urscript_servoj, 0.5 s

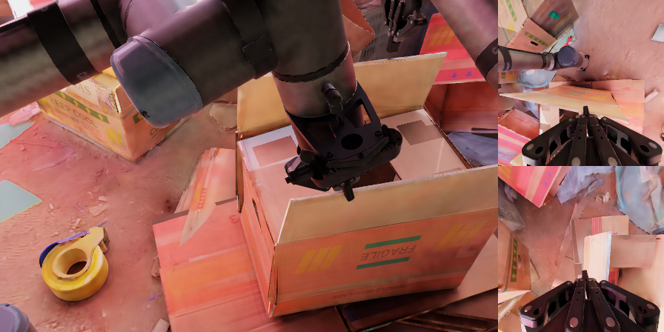R joints -64 -97 -62 -111 90 98, 519 -280 463, 0 0 -100, -95 -31 0, 1. L joints -152 -85 -81 -85 87 99, 115 -150 469, 10 -32 -94, -30 89 -34, 0. Camera -263 -51 867, 72 5 -69, 7 -100 0
servoj([-1.1182, -1.6846, -1.0794, -1.9441, 1.5743, 1.7063]) # right
rq_move(253) # right
servoj([-2.6557, -1.4856, -1.4055, -1.4789, 1.5136, 1.7214]) # left
rq_move(255) # left

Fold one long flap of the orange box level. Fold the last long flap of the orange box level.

servoj([-1.1119, -1.6003, -1.2185, -1.8855, 1.5751, 1.7126]) # right
rq_move(254) # right
servoj([-2.6148, -1.4730, -1.4612, -1.4398, 1.4991, 1.7599]) # left
